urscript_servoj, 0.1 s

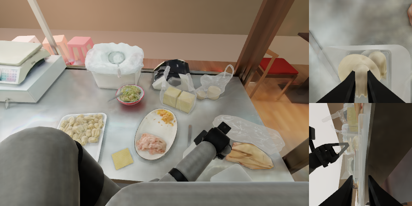R joints 49 4 49 -98 43 61 -81, 225 -285 6, 91 41 0, -1 0 -100, 20. L joints 11 -12 -53 -91 -24 74 1, 410 -169 60, 41 -20 -89, -72 -67 -18, 14. Torso joints 708. Base. Camera 65 61 681, 71 0 -71, 0 -100 0
servoj([0.8485, 0.0742, 0.8525, -1.7115, 0.7554, 1.0650, -1.4057]) # right
rq_move(197) # right
servoj([0.1919, -0.2088, -0.9270, -1.5964, -0.4199, 1.2876, 0.0189]) # left
rq_move(214) # left
set_torso([0.708])
set_base([0.000, 0.000, 0.0000])

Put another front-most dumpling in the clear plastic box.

rq_move(193) # right
servoj([0.1945, -0.2088, -0.9133, -1.5670, -0.4232, 1.2558, 0.0178]) # left
rq_move(217) # left
set_base([0.000, 0.000, 0.0004])
